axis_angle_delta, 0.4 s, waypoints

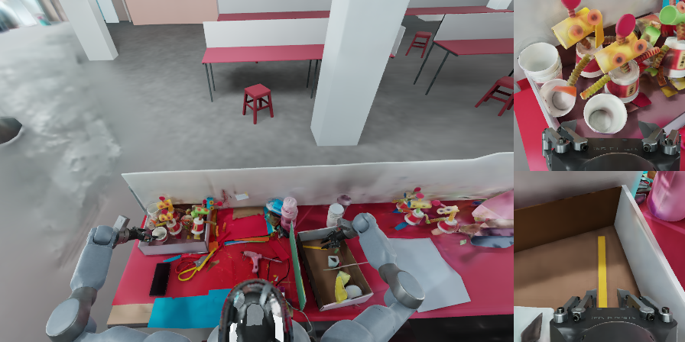R 539 -366 30, 7 50 -86, 99 -16 -1, 28. L 587 558 135, 50 -28 -82, -49 -87 0, 87. Camera -71 -9 1245, 71 0 -71, -3 -100 -2

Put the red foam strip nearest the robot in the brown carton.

right position: -0.4 1.6 15.3; rotation: 0.11 -0.22 -0.97 2.6; gripper: 2.9
left position: 0.0 0.0 0.0; gripper: 8.8
